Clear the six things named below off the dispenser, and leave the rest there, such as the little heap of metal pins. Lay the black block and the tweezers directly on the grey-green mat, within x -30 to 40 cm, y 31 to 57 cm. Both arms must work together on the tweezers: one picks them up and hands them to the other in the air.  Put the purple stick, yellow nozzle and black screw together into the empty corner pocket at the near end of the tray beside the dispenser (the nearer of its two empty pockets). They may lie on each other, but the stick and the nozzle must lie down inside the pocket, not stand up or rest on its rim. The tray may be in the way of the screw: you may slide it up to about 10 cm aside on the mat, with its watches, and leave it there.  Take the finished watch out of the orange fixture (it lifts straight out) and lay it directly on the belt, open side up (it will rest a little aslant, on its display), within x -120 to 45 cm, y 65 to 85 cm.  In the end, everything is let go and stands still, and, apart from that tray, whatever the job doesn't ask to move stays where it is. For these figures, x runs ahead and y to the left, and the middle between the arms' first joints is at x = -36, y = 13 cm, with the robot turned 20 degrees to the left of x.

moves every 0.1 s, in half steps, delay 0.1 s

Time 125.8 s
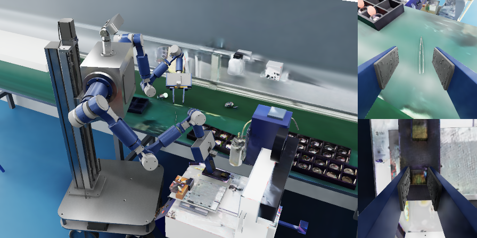C534 R538808588531594483453500411024e462762561 L500795721497564423400500505050e451783751

R489476507
R489476505
R489476505
R489474507
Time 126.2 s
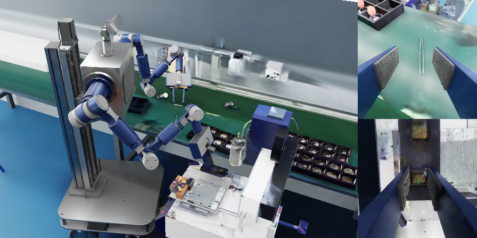C534 R535802589531594483453500412024e463761561 L500795721497564423400500505050e451783751

R487474508
R489476507
R489476507
R489476507
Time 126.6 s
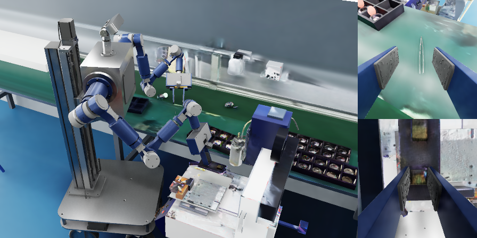C534 R533797591531594483453500412024e464760562 L500795721497564423400500505050e451783751

R489476507
R489474505
R489474507
R489476507
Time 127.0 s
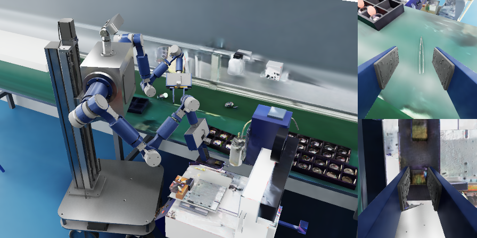C534 R530792592531594483453500412024e466759563 L500795721497564423400500505050e451783751

R489476507
R487476508
R491480505
R494486503
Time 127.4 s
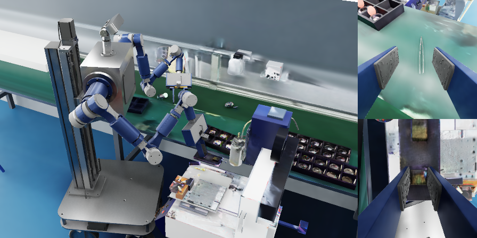C534 R528788594530594484453500412024e467757564 L500795721497564423400500505050e451783751

R498492502
hold
hold
hold
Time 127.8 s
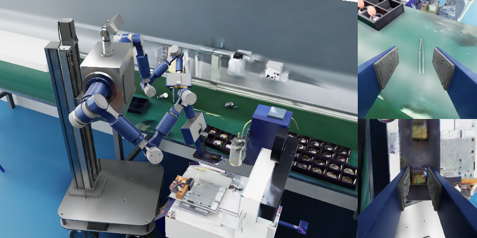C534 R527786594531594484454500411024e467756566 L500795721497564423400500505050e451783751

hold
R499504526500490500490e501498510
R496514597500464504490e503492538
R487522685503432506490e503484574
R463522751505410505490e500474599
R430518777504400501490e496464611
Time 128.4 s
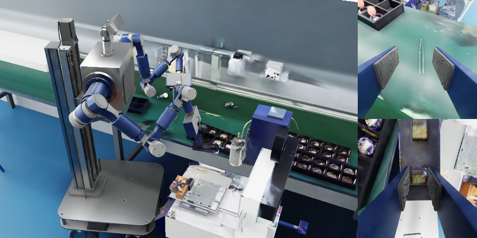C534 R524791628531595499496500400024e467753578 L500795721497564423400500505050e451783751

R404512770504402498490e489458610
R396506733501412496490e486456598
R407502675501432494490e484462579
R440498602501460494490e488476546
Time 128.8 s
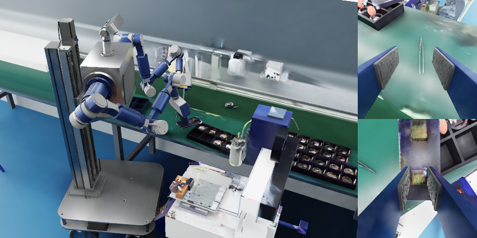C534 R503793678527594520557500418024e466746596 L500795721497564423400500505050e451783751

R475498539500484498490e494490519
R495500509
hold
hold
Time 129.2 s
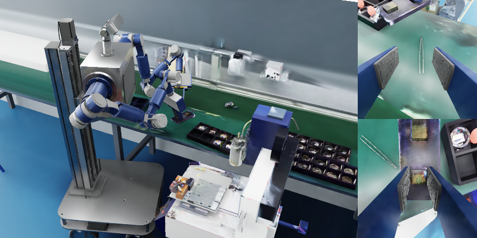C534 R500793682527594521563499422024e464744601 L500795721497564423400500505050e451783751

hold
R500504500
R500510500
R500518500
R500524498
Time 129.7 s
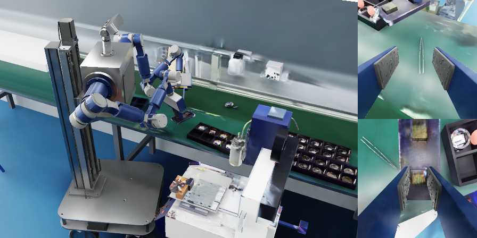C534 R501794683527594521563499422024e464745600 L500795721497564423400500505050e451783751

R500526498
R500528500
R500526500
R500526500
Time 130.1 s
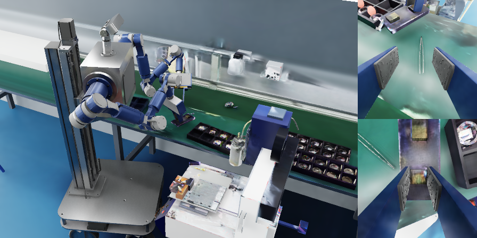C534 R501800682527594521563499422024e463747600 L500795721497564423400500505050e451783751

R500526500
R500526500
R500528500
R500528500
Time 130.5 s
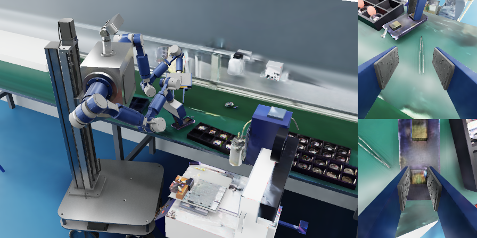C534 R501805682527594521563499422024e462749599 L500795721497564423400500505050e451783751

R500524498
R500520498
R500514500
R498508500
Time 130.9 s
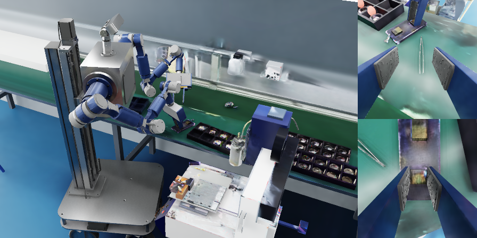C534 R501809682527594521563500422024e461750598 L500795721497564423400500505050e451783751

R498504500500500500514
R500502500500500500513
R500500498500500500507
hold
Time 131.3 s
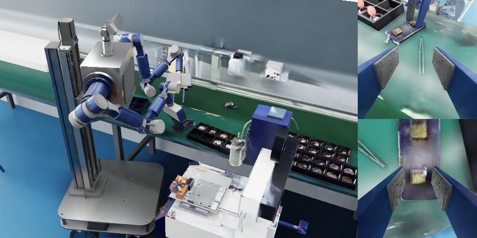C534 R501809682527594522563499422037e461751598 L500795721497564423400500505050e451783751

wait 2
R500496500
R500492500
R500484500
R500478500
R500476500500500500486
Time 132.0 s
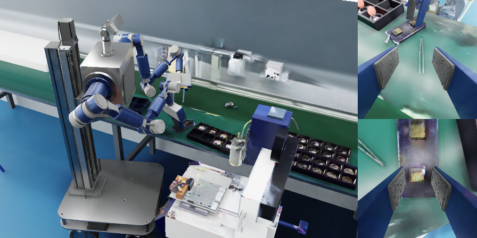C534 R501808682527594521563499422037e461750598 L500795721497564423400500505050e451783751

R500476500500500500486
R501478496500500500494
R503478492
R502480488
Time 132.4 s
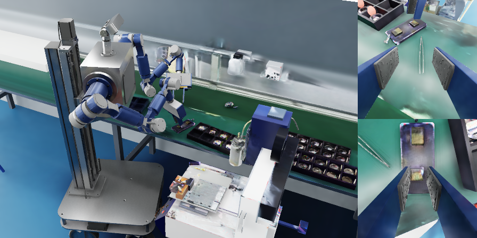C534 R501802682527594521563499423023e463749598 L500795721497564423400500505050e451783751

R504482483
R504488487
R503492492
R501496496
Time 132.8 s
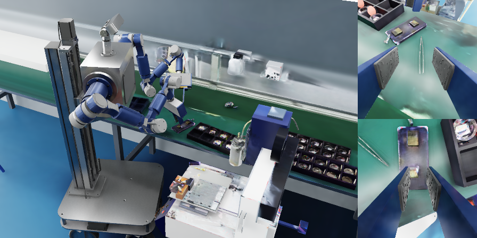C534 R501800679527594521563499422023e464748597 L500795721497564423400500505050e451783751

hold
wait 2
R502498498502502500500e498506496
R507496493508506499500e489522491
R518496484512510499500e476544483
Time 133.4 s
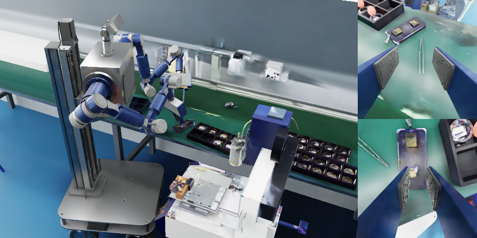C534 R502798679528593524562501421023e462751595 L500795721497564423400500505050e451783751

R532498464516516496500e463560476
R545502438517526494500e450572468
R553514405513534494500e437578465
R553524373509540495500e425576465
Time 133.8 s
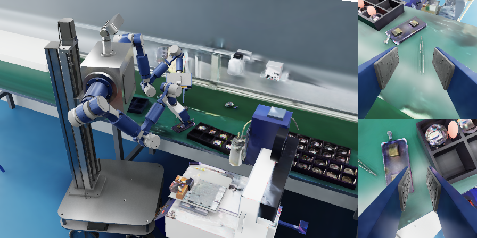C534 R512798666537589528547508412023e452764590 L500795721497564423400500505050e451783751

R545536341503544494500e417572462
R530542321495546493500e415564462
R514542317491544495500e417552466
R497538333489538495500e426540473
